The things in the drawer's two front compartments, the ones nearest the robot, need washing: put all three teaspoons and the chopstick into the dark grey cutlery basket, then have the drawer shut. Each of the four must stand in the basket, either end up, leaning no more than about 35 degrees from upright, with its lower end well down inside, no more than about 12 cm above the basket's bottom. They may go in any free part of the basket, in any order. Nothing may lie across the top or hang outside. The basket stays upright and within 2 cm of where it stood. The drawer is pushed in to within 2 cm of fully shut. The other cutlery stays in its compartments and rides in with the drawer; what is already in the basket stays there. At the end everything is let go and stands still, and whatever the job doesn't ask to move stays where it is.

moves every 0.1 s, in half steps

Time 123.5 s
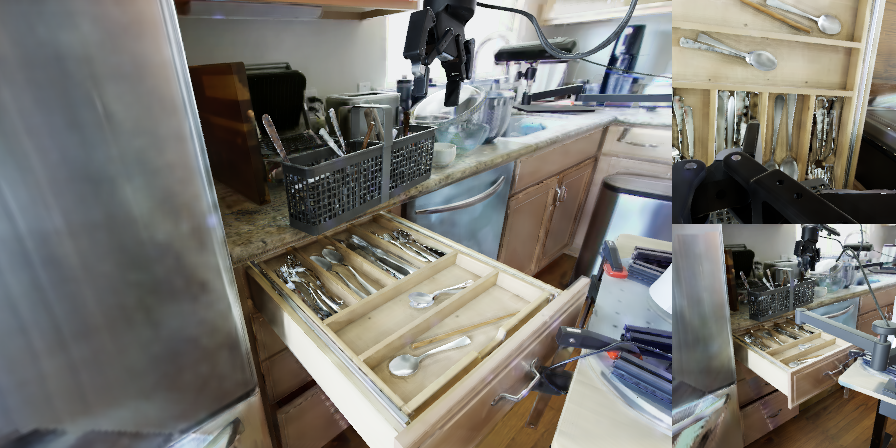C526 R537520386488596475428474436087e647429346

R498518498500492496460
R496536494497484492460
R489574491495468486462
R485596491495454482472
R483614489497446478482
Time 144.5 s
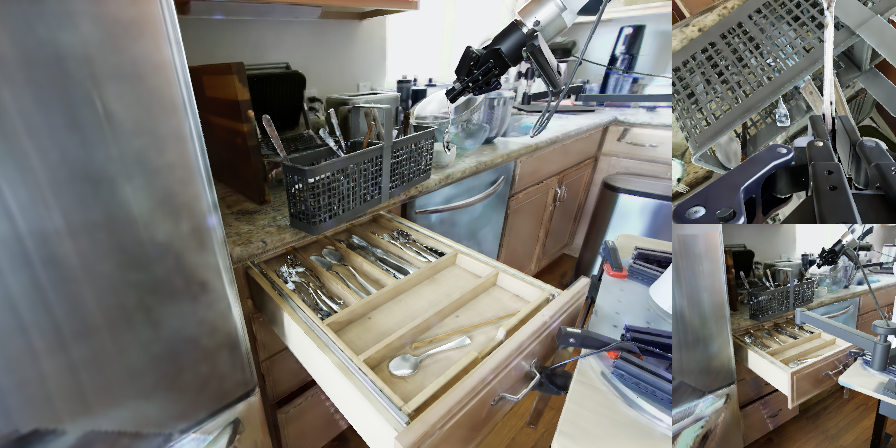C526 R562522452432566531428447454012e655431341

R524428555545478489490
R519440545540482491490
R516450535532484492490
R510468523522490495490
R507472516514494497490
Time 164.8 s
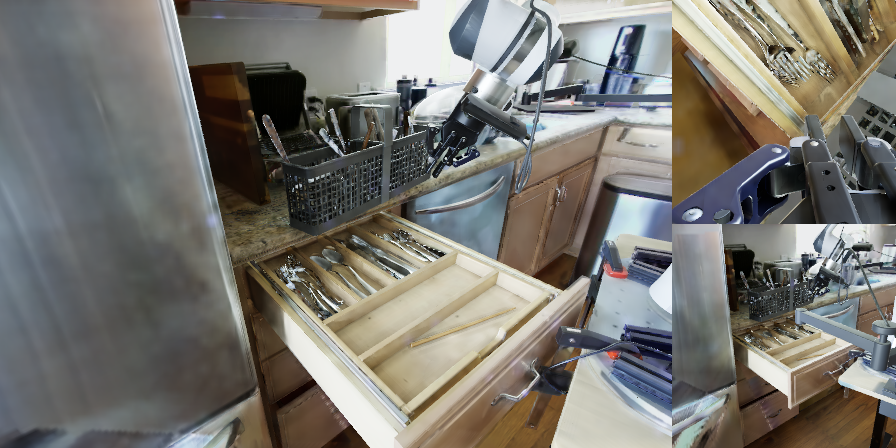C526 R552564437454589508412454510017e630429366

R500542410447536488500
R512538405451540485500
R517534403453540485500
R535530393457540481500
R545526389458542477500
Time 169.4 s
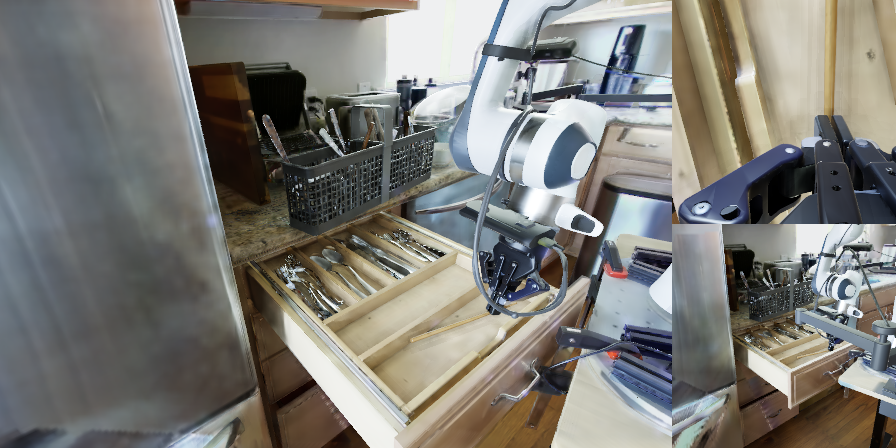C526 R565604369472595486463503593004e601438361

R510406501
R502398530515490511495
R494404557525482516495
R486414587532480524495
R481420598536476528495
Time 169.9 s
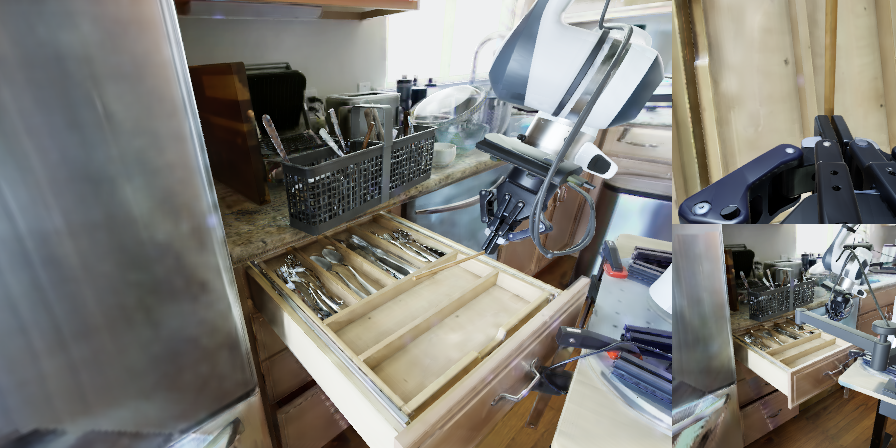C526 R563581380462592498453482586004e632428354

R479422606538476529495
R477420604538476529495
R481418600538474525495
R487420597540472523495
R497420598541472517495
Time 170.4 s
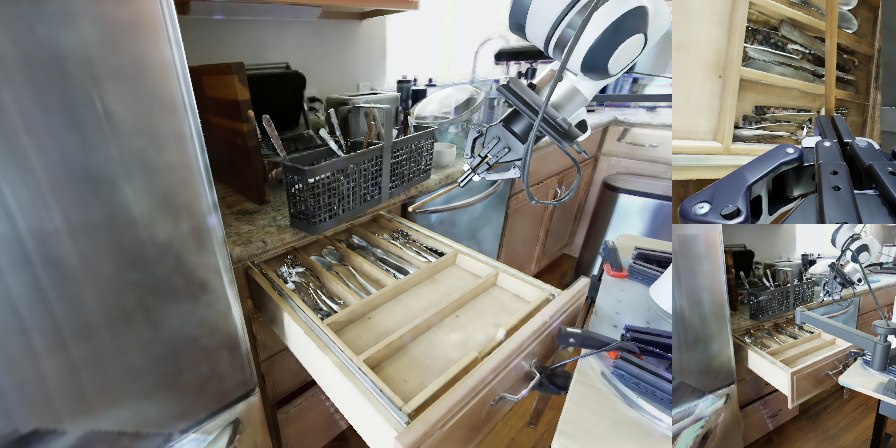C526 R558556411437575518443439555004e649429345

R503418602543474515495
R509416598545474509495
R513418597546474505495
R521420597546474501495
R525418597548474499495
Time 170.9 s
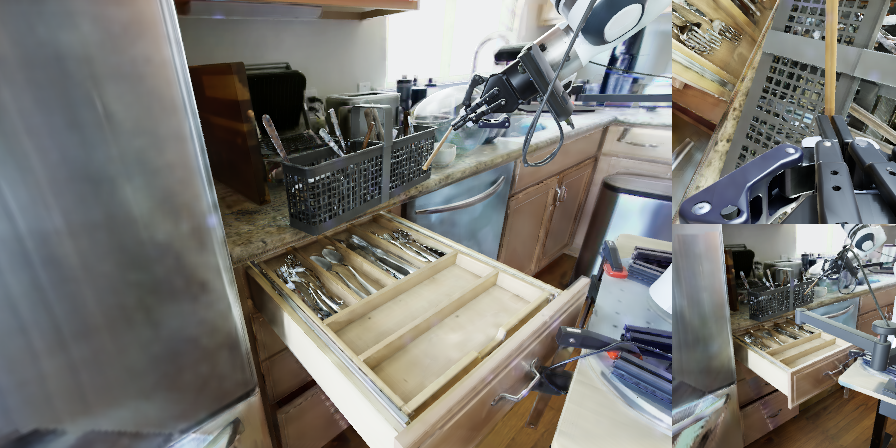C526 R561534438427560531439421508004e655431338

R533418596550474495495
R534420594549476491495
R538422592551478488495
R540422591553478486495
R542426589551478486495
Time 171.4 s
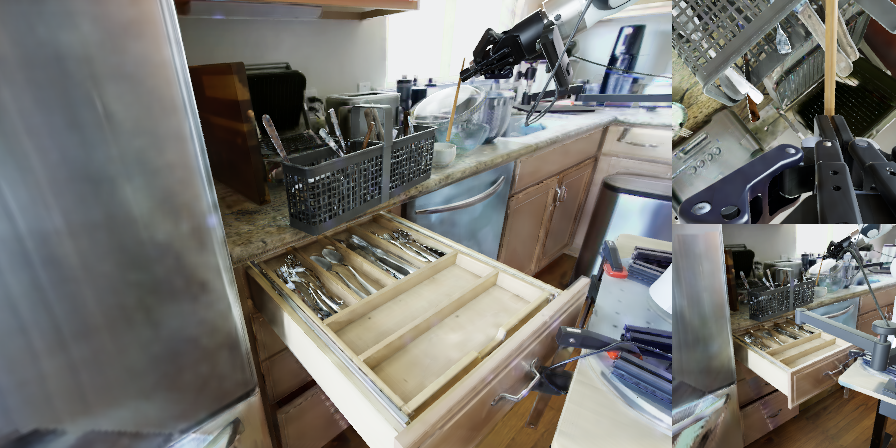C526 R572511463424549543435438456004e656432338

R542428587549480487495
R535442572541484489495
R526454558533486490495
R517470539522490493495
R512478529514494495495
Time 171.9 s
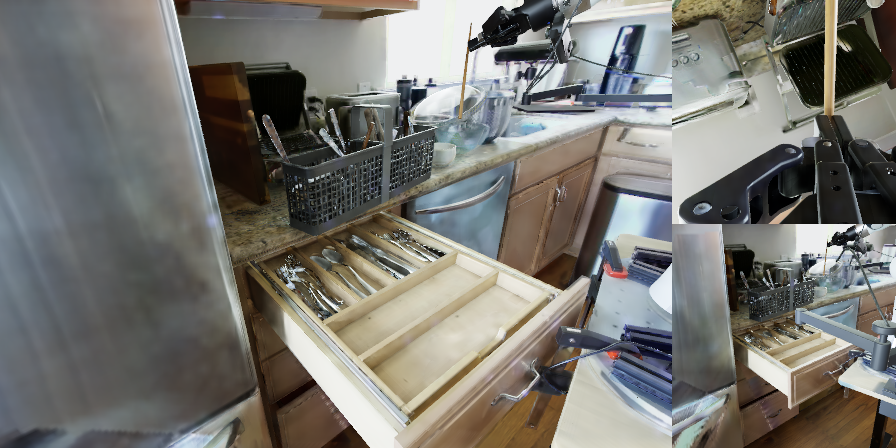C526 R580497478423542548437462432004e654430342

R505494510506496498495
hold
hold
hold
hold
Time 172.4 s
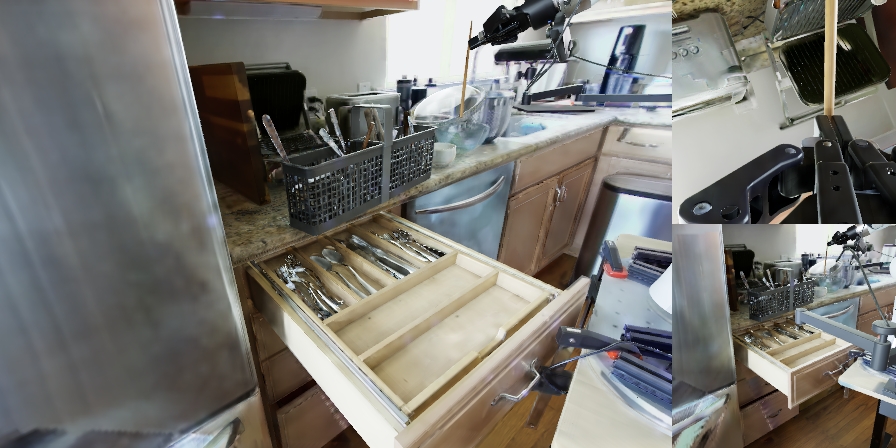C526 R580497479422541548438463431004e654430343

hold
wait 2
R488500507508498497495
R477500512516494497495
R453502521528490498495
R442502528536486498495
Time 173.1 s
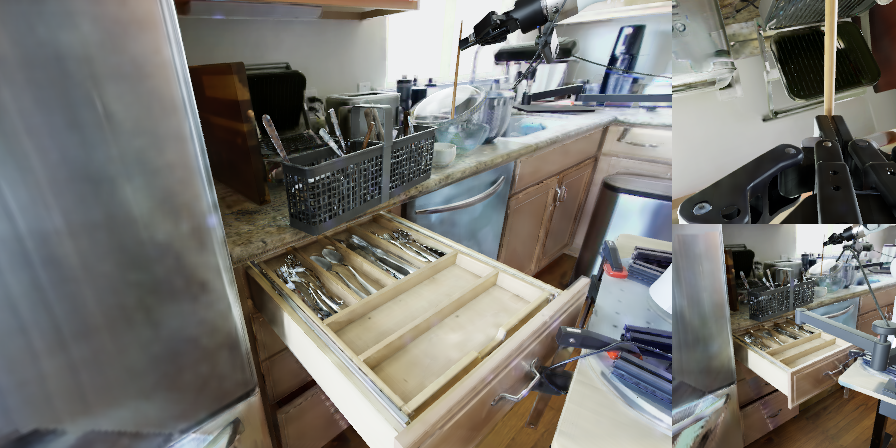C526 R573497482420536548442476422004e652429347

R440512530538486497495
R444522530536488496495
R467546518522494499495
R487562509508498501495
R500568502
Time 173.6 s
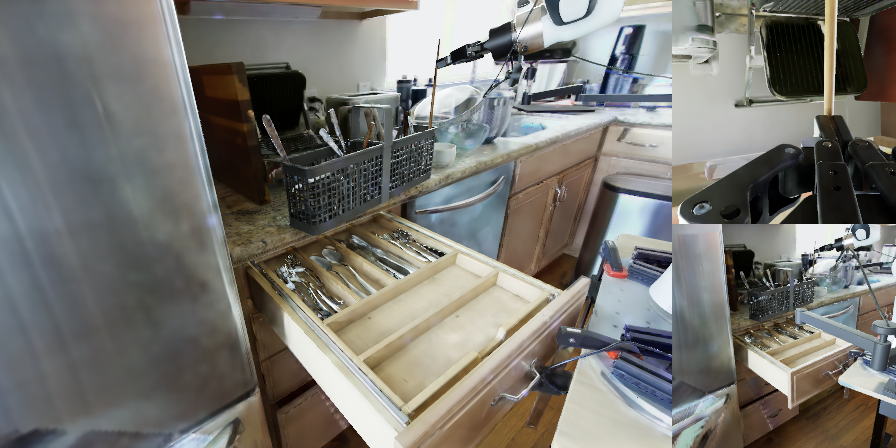C526 R564508486417528548449494414004e643428360

R500566500
R500568500
R500568500
R502560502
R500554502
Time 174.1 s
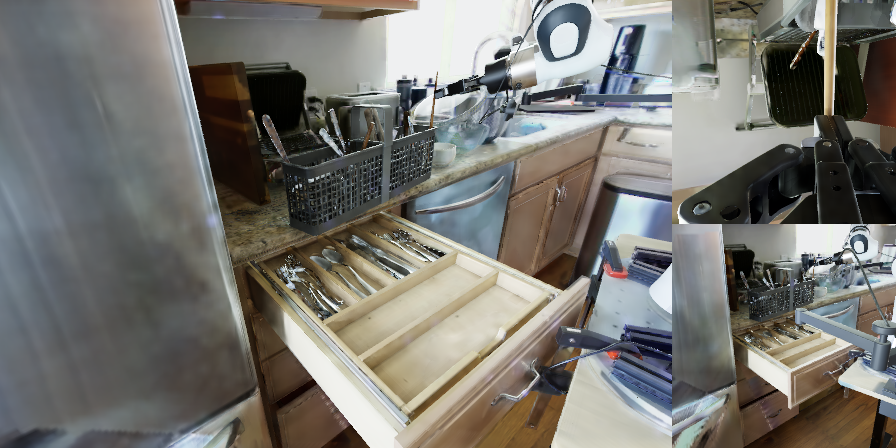C526 R564526486417528548449494414004e636430370

R500540500
R500532500
R500528500
R500530500
R500530500
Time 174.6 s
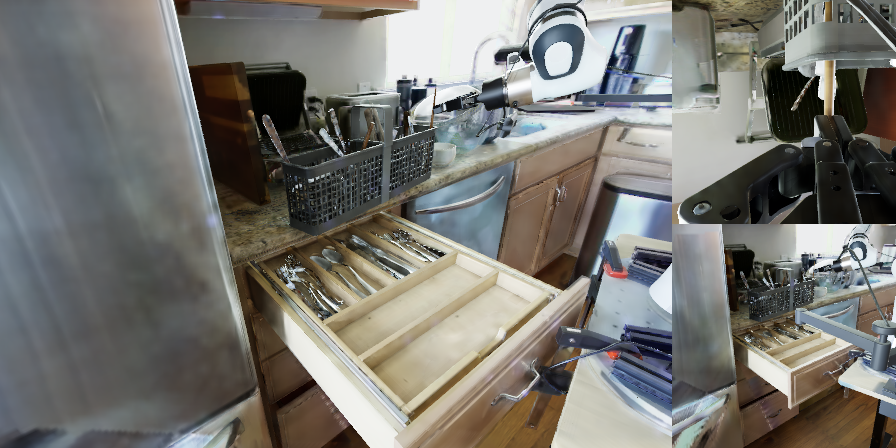C526 R564535486417528548449494414004e631431375

R502524502
R502512502
hold
hold
hold
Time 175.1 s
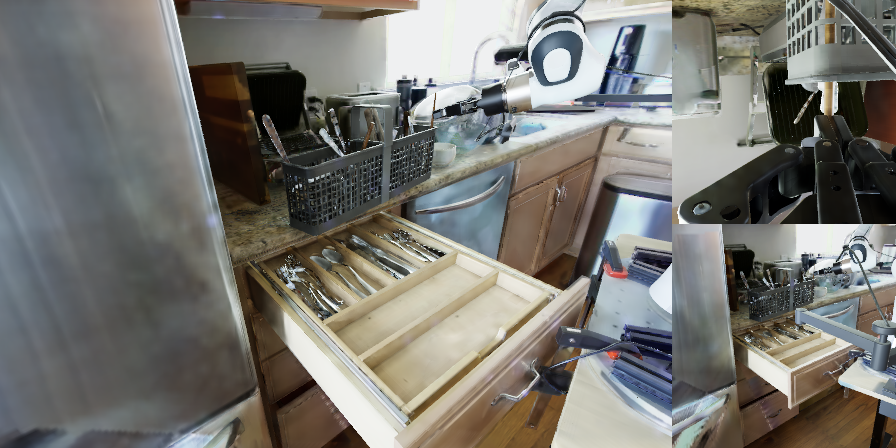C526 R564537487417528548449494414004e630432377

hold
hold
R500500498500500500517
R500498498500500500517
R502500498500500500516
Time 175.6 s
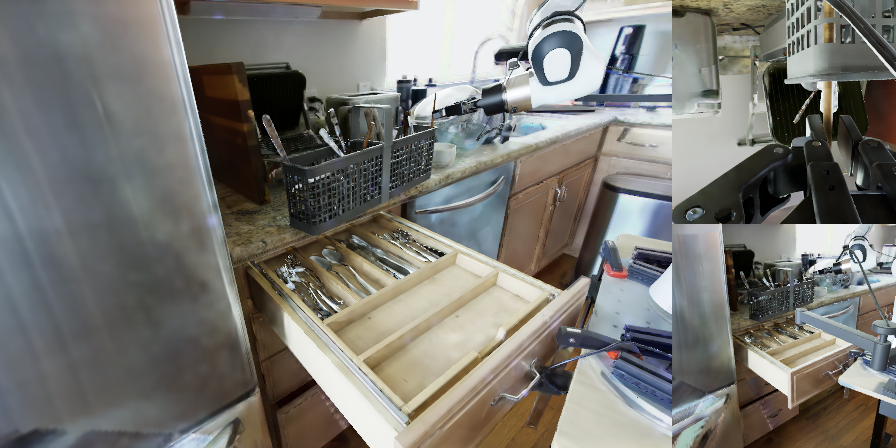C526 R564537486417528548448494414018e630432377

R500500500500500500507
hold
hold
R516494493
R529490484
R562478462500500500478
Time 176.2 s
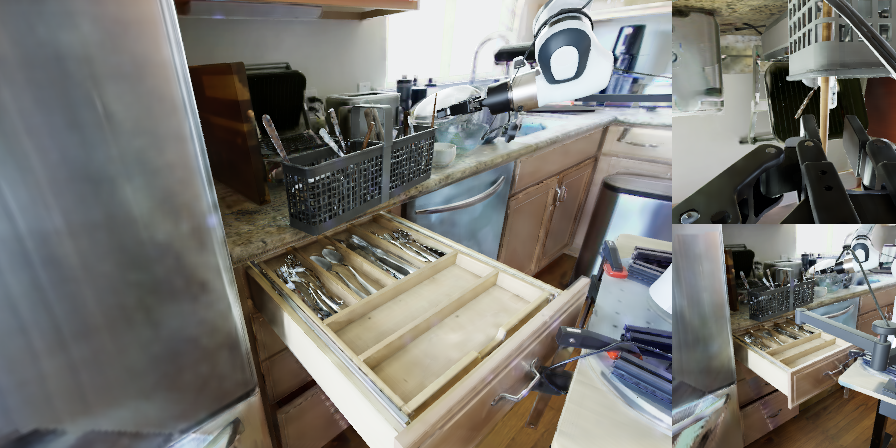C526 R568536484417528549448494415020e633431373

R583470448500500500478
R561478420482492497482
R521490400464484494492
R457508401449478489500
R426518411443476490500
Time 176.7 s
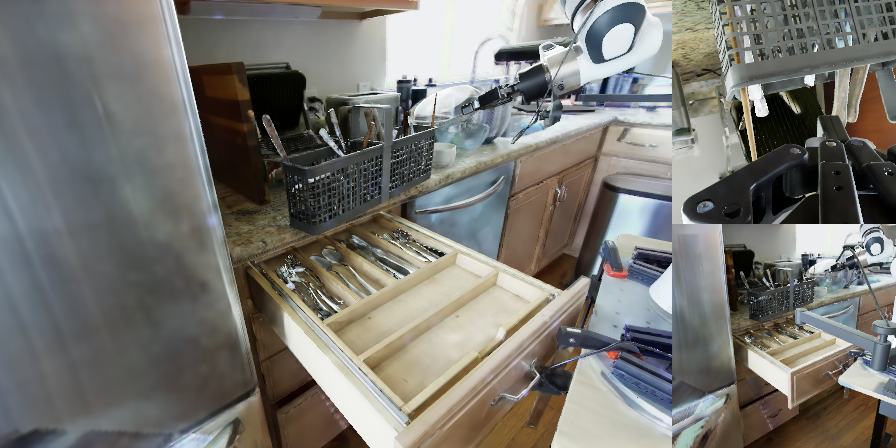C526 R575533465414539534455476414000e647429357

R412532408441476484500
R422530411441480480500
R429526403444484476500
R433530398446486470500
R443532394449490461500
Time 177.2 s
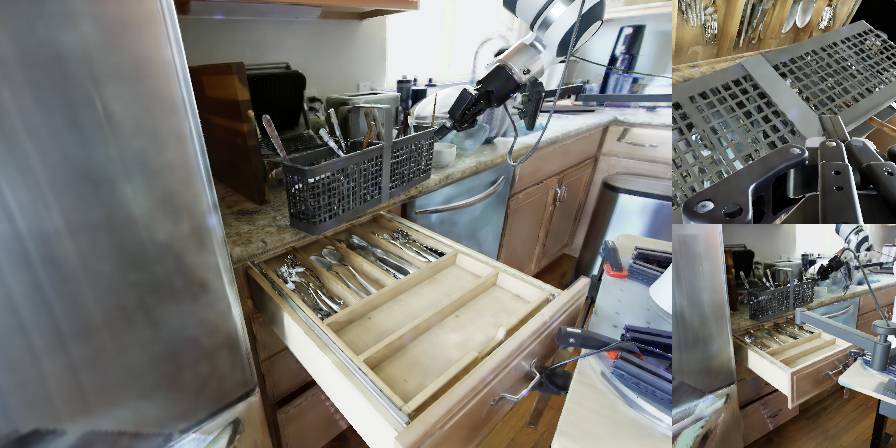C526 R552542434424564486459437434000e642428358

R450530391453490455500
R460530386461494451500
R464534386466496448500
R474536381476500443500
R482536383482500439500
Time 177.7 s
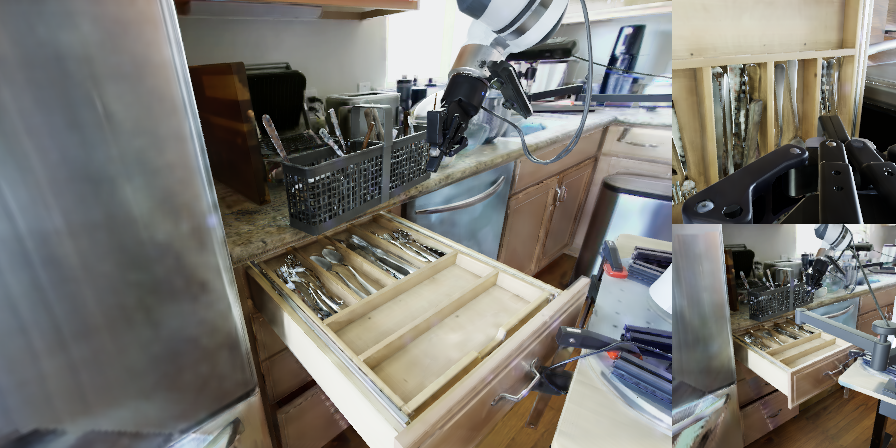C526 R542551402461583460432445452000e635428357

R492536382494502440500
R496536384502502442500
R506540383514504445500
R512542385523502448500
R516544387531500458500
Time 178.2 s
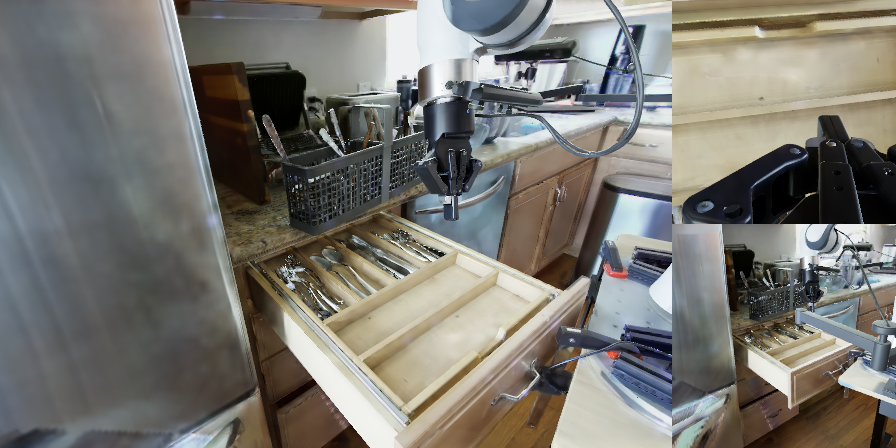C526 R544561369506595468413489451000e629429353

R518546388538500463500
R519546390545496477500
R517546391545490485500
R514546387542486497500
R508544387538484505500
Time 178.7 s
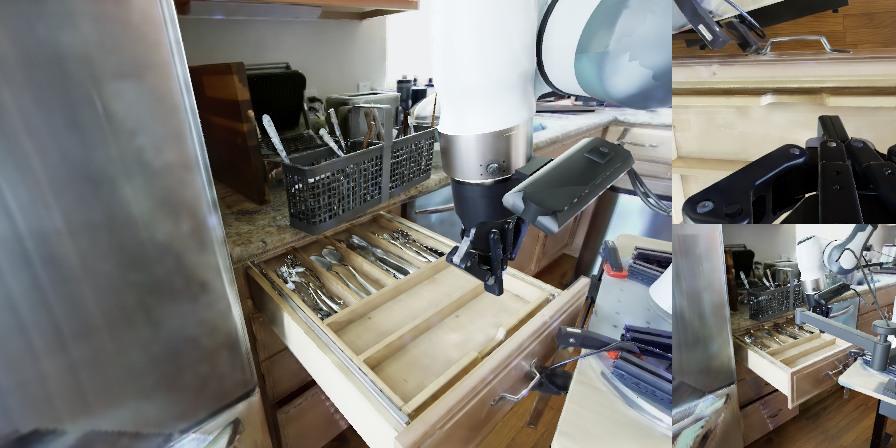C526 R549573337521598507418521446000e621430349

R505558397531484512500
R504574410525486512500
R497596452513494507500
R491606489
R489592509
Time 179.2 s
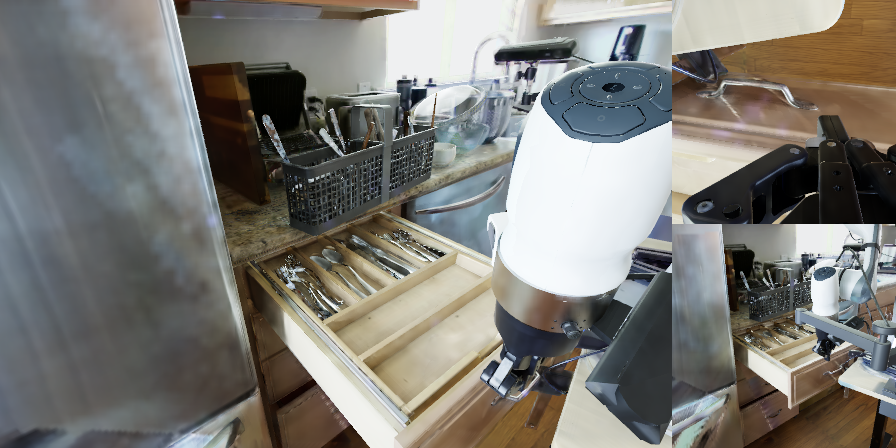C526 R550595323515596522421525444000e598439354

R492576501
R494546496
R494536500
R496518502e481516511
R496506500e491508511
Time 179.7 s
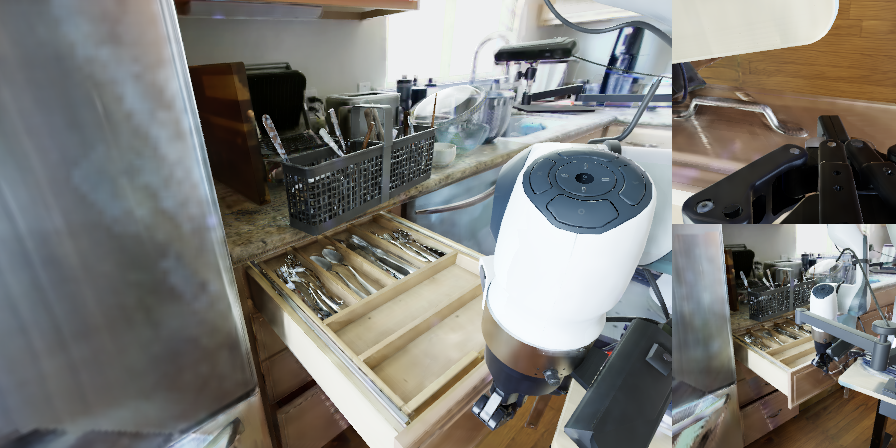C526 R550605323514596522421525444000e587446356

hold
hold
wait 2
R494500504
R493500509
R489500515
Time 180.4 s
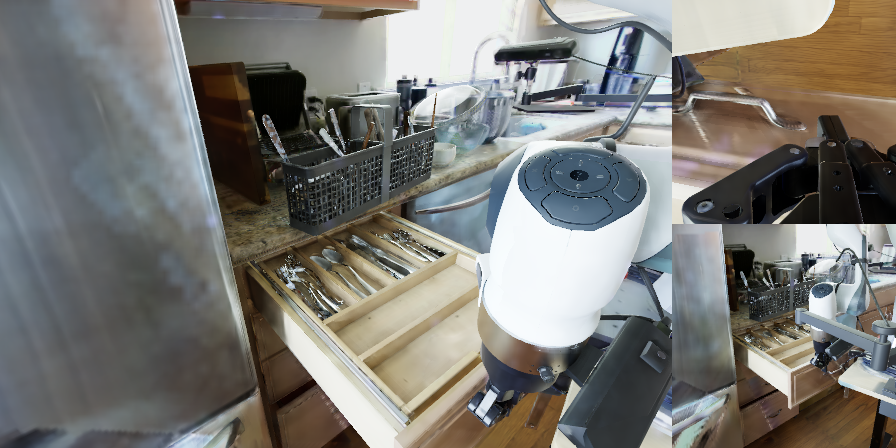C526 R549605324514596523421525444000e587446357

R489500517
R487498517
R489498515
R480500525502498504500
R471502538506496506500
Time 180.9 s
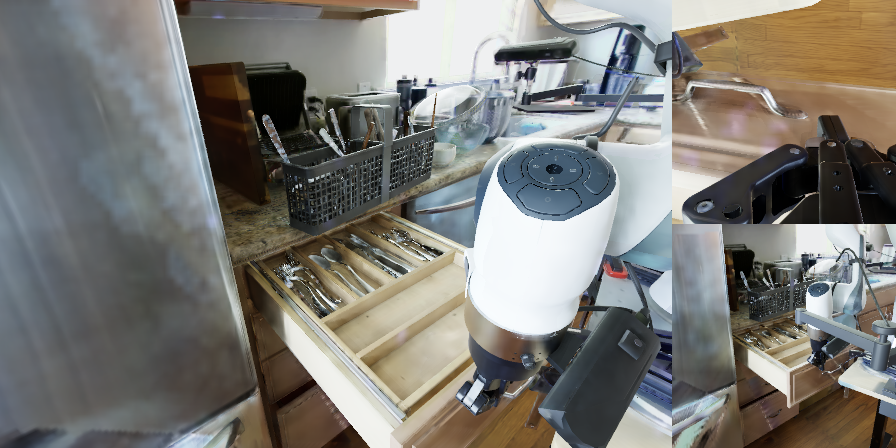C526 R546605328513596523421524443000e587446359

R461506551509496507500
R460506555509498507500
R460510555509498509500
R460512555511496511500
R454516563515496515500
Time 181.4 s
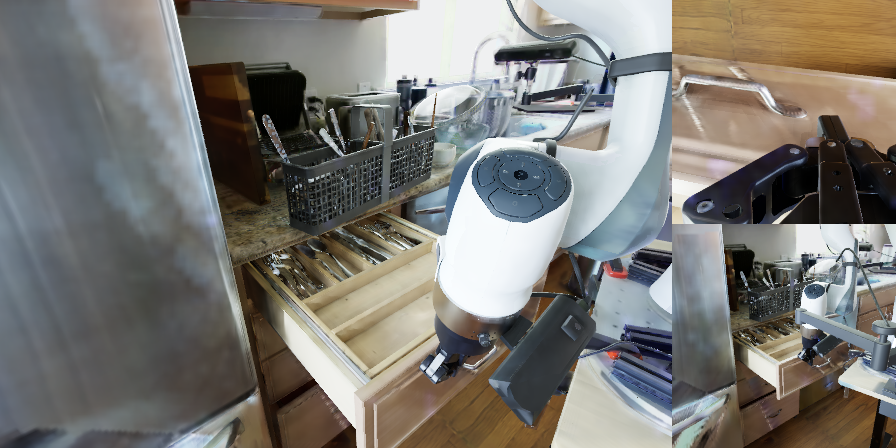C526 R536607341504595532421523443000e585448360

R447518570517496517500
R443518576519496519500
R441518578519496519500
R443518576519494517500
R445518572517494517500
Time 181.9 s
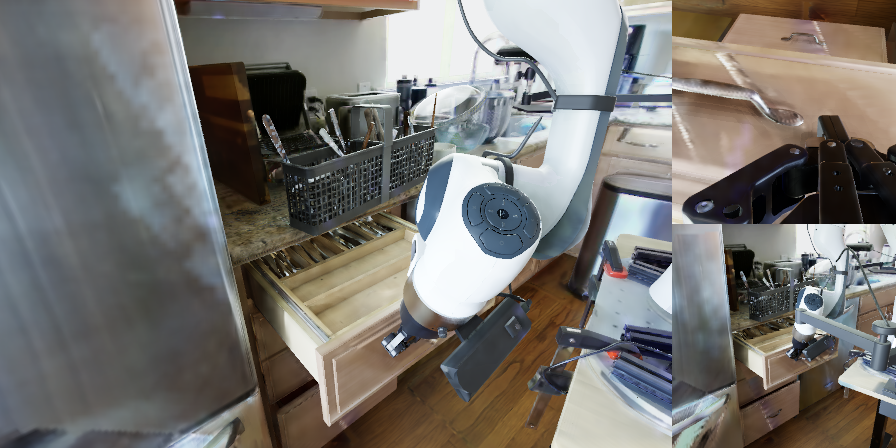C526 R523611360488587547420520443000e580453360

R447516572517496519500
R447516574519496519500
R445518574519496517500
R445518574519496517500
R445516574517494517500e472536494
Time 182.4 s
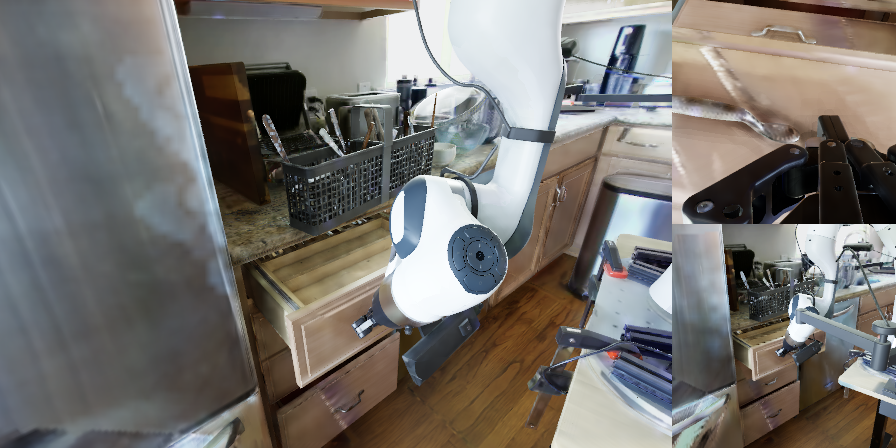C526 R509615379473575560420517443000e573461360

R447516574519494519500
R447516572517496519500
R447518572517496517500
R447516572517494517500
R447516574519496517500
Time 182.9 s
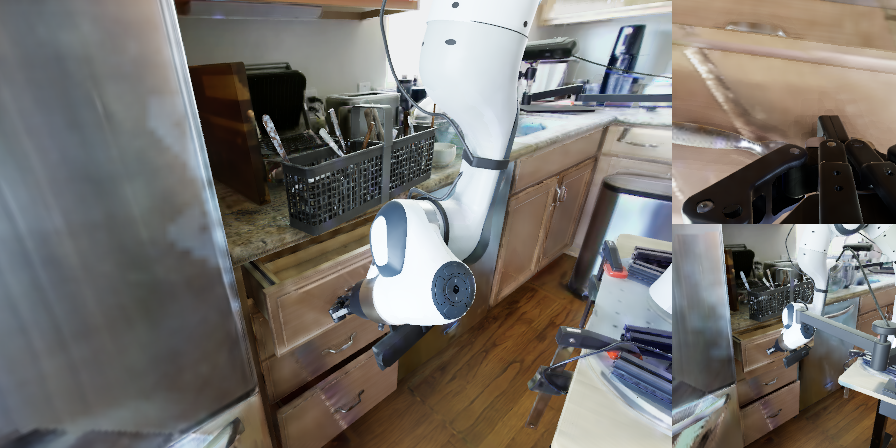C526 R496618397459558570420513442000e567471361

R452516563515496515500e480548529
R459514553511496511500e484542537
R465508550509498509500
R465508552511500509500
R465508546509500507500
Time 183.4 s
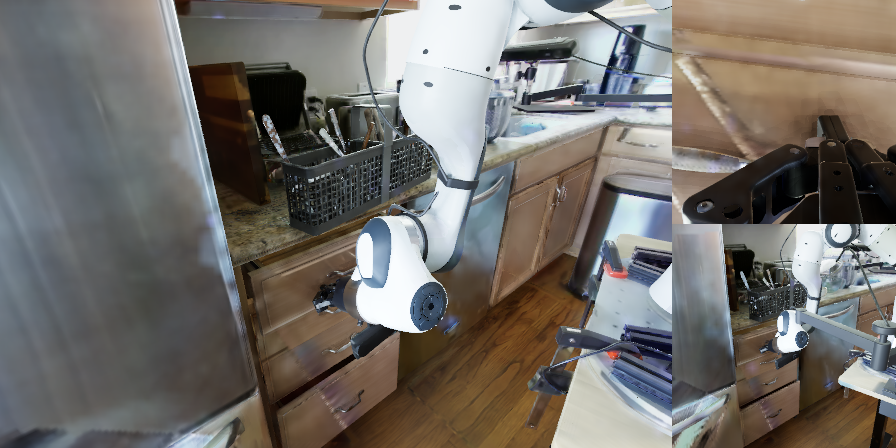C526 R486621411453546575419511442000e563481366

R469510540506498506500e494532536
R474504534e503520544
R478502534
R480502529
R480502525
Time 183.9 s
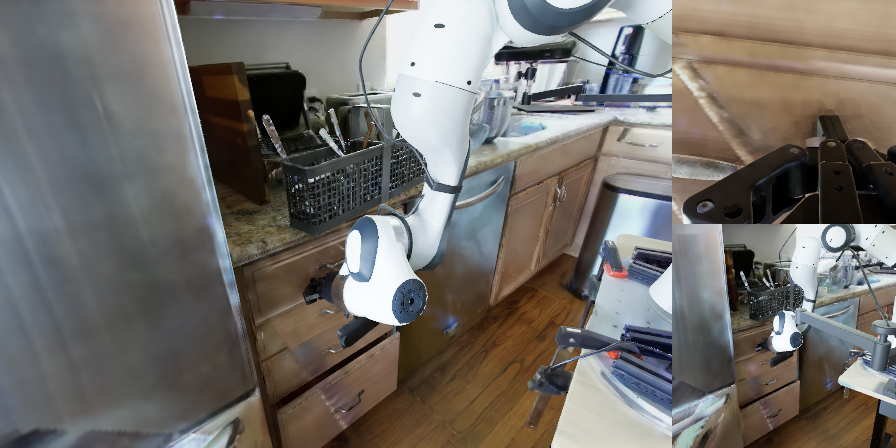C526 R480621419451544576419511442000e563486373

R485502519e504512532
R489502517e507510538
R493502517
R493502515
R494502506
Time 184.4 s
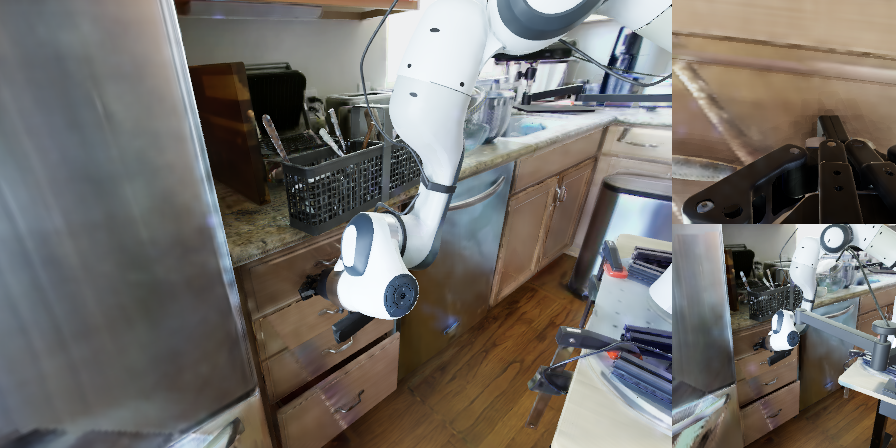C526 R477622422451544575419511442000e563488378

R498502502
hold
hold
R509502487
R520500475
R542484445500500500540
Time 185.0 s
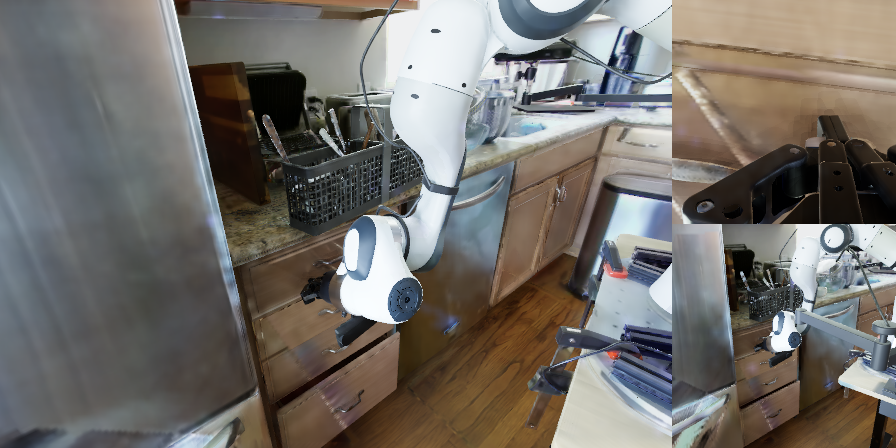C526 R480622418451544575420511441002e563487377

R555468428500500502540e515450491
R557460428500500502540e518448497
R552468442502502500539
R535480462500502498530
R522484468500500500521
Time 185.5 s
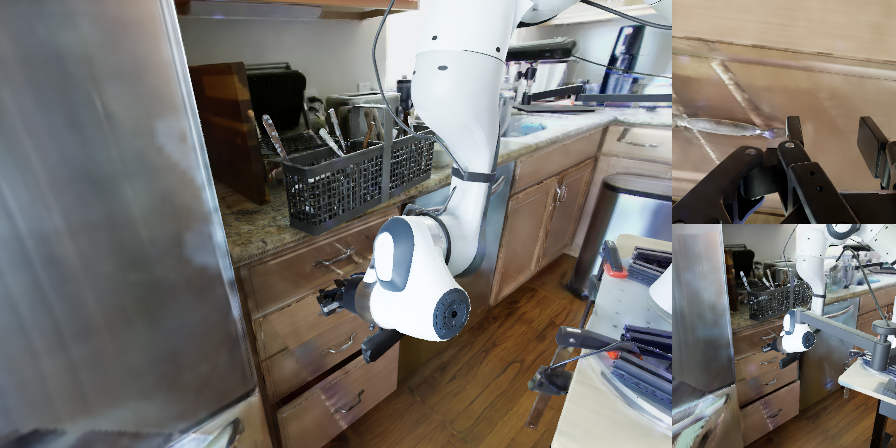C526 R491615403451544575420511441044e566477374

R511490487500500500512e507494514
R508496499e505500520
hold
hold
R502500494
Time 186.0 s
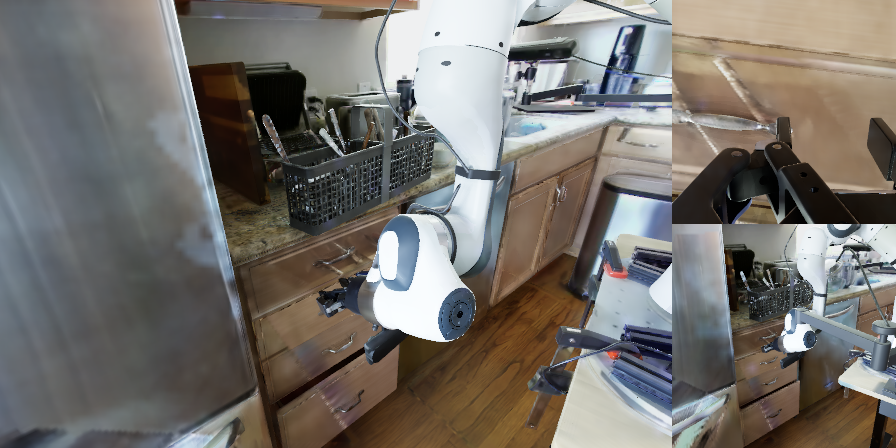C526 R492614402451544575420511441052e567476375

hold
R502500504
hold
hold
hold
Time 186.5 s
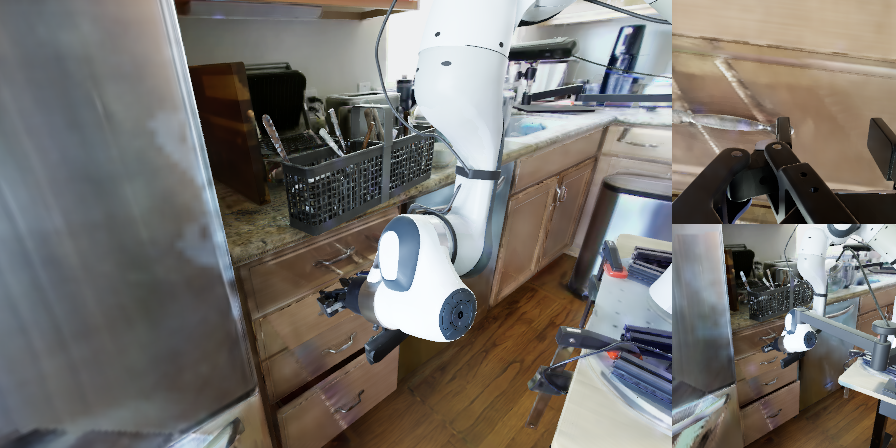C526 R492614402451544575420511441052e567476375

hold
hold
hold
hold
hold
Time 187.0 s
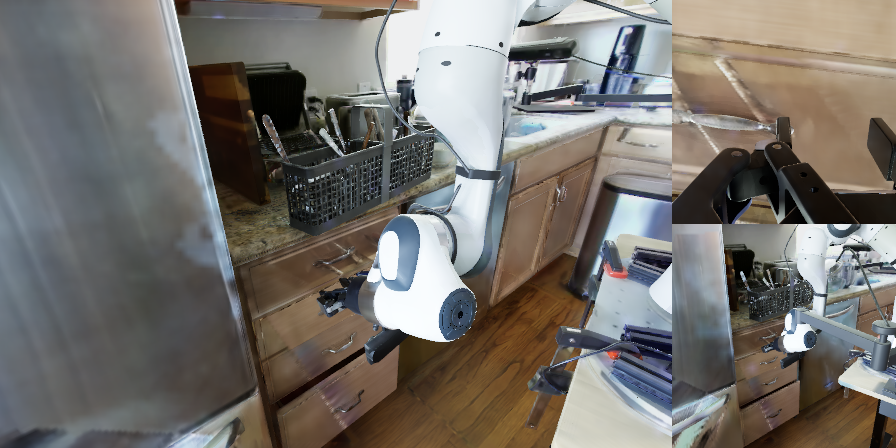C526 R492614402451544575420511442052e567476375

hold
hold
hold
hold
hold
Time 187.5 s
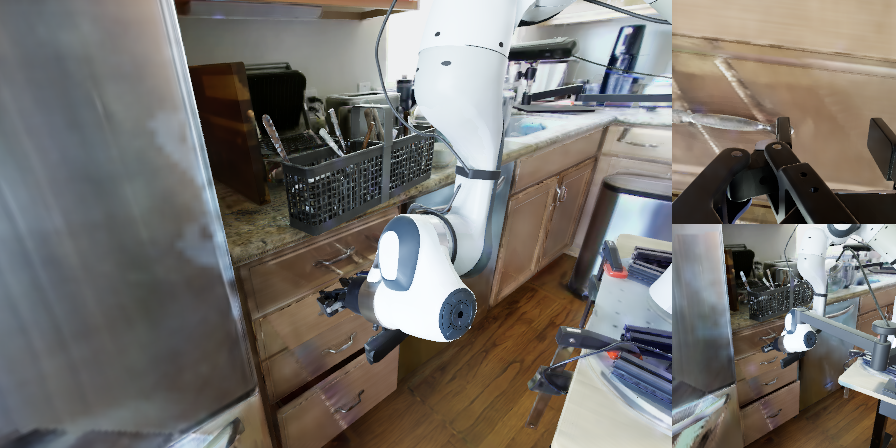C526 R492614402451544575420511441052e567476375

done
